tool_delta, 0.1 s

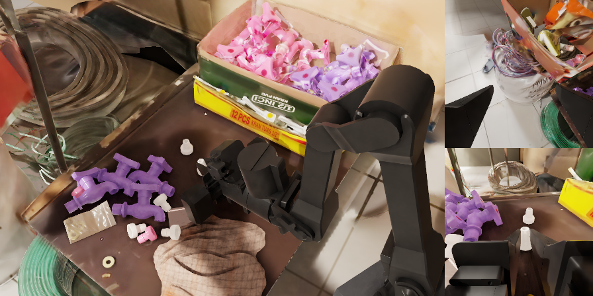R -32 628 466, -65 35 68, 72 0 69, 10. L -433 358 209, -39 63 67, 86 -2 51, 86. Camera 655, 0 78 63, 100 0 0

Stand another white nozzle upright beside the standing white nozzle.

R500500500500500500517 L500500500500500500500
